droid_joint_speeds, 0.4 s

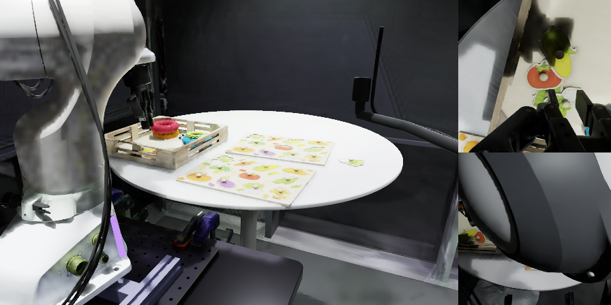R joints 46 23 -19 -123 -1 141 107, 510 230 94, 4 -14 -99, 97 23 1, 27. Camera -346 -408 371, 86 38 -33, 40 -92 0

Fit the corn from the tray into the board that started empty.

[0.04, 0.07, 0.02, 0.01, -0.01, 0.06, 0.07, 0.70]
